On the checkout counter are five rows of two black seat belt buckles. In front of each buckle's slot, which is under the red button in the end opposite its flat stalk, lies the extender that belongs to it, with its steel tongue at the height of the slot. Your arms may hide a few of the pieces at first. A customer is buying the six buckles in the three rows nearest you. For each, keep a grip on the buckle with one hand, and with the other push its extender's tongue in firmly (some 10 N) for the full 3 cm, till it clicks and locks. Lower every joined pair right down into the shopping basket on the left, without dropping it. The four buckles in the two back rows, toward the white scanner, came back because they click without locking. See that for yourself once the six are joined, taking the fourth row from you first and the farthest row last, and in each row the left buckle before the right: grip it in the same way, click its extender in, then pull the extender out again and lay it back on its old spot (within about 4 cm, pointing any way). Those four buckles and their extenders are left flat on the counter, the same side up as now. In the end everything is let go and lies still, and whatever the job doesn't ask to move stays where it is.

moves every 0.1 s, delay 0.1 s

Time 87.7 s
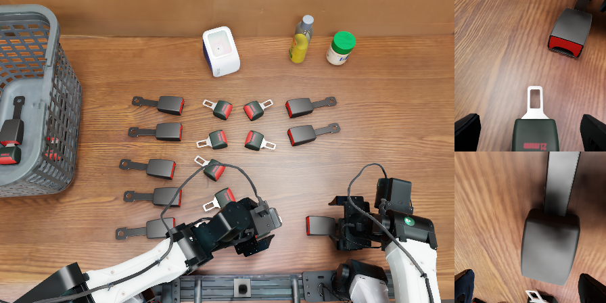C569 R572705278469592523499523403073 L529701277572563529535504406072

L494520496498499505500
L492517497498499504500
L491512499499498503500
L491511499499498503500
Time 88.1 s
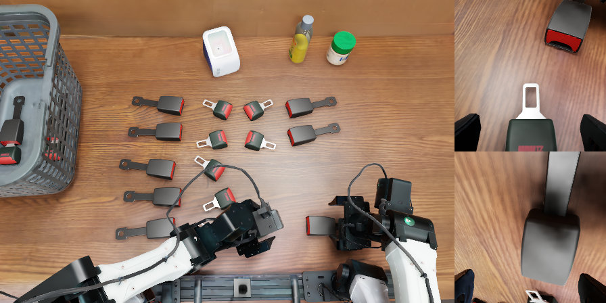C569 R572705278469592523499523403073 L530703276571565528533503406072

L490511499498498503500
L490511499498498503500
L490511499498498503500
L491511499499498503500
L493507499
L496504500
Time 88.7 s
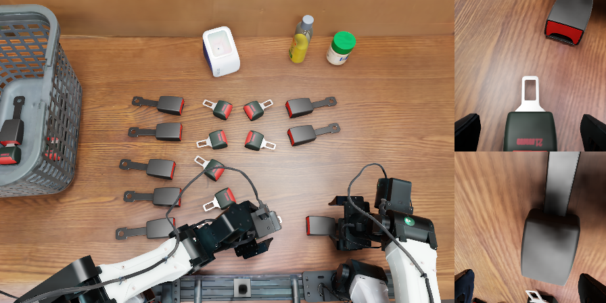C569 R572705278469592523499523403073 L529705276570566527534503406072

L498501501
hold
hold
R499506498495501501500 L499507500498499501500
R499512496491502503500 L498514502496497502500
